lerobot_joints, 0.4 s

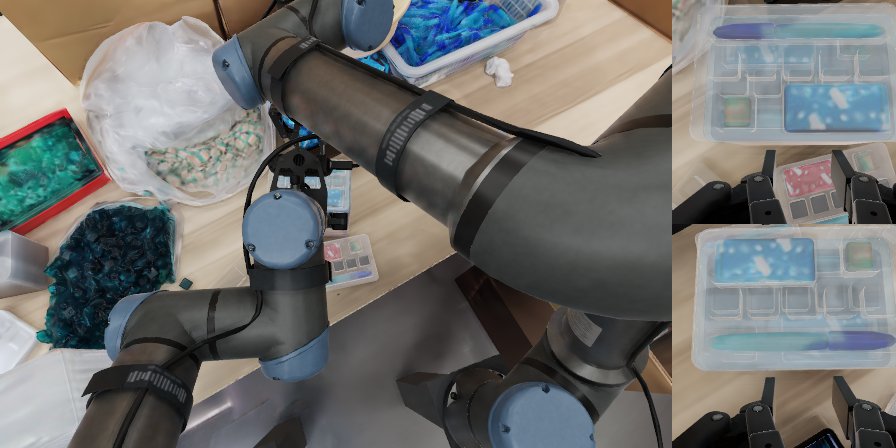R joints -68 -114 -84 -89 105 -141, 547 -77 156, -37 13 -92, 35 94 0, 40. L joints -105 -84 -133 -30 88 4, 413 -30 156, 38 -13 -91, -35 -94 -1, 40. Camera 165 0 760, 34 -11 -93, -33 -95 0
{"right_j1.pos": -68.0, "right_j2.pos": -113.9, "right_j3.pos": -84.4, "right_j4.pos": -89.2, "right_j5.pos": 105.3, "right_j6.pos": -141.1, "right_grip.pos": 46, "left_j1.pos": -105.4, "left_j2.pos": -83.6, "left_j3.pos": -132.6, "left_j4.pos": -29.8, "left_j5.pos": 88.4, "left_j6.pos": 3.9, "left_grip.pos": 46}

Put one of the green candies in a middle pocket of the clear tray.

{"right_j1.pos": -68.4, "right_j2.pos": -113.3, "right_j3.pos": -83.2, "right_j4.pos": -91.2, "right_j5.pos": 105.2, "right_j6.pos": -141.4, "right_grip.pos": 45, "left_j1.pos": -104.6, "left_j2.pos": -81.8, "left_j3.pos": -131.9, "left_j4.pos": -32.3, "left_j5.pos": 87.7, "left_j6.pos": 5.4, "left_grip.pos": 38}
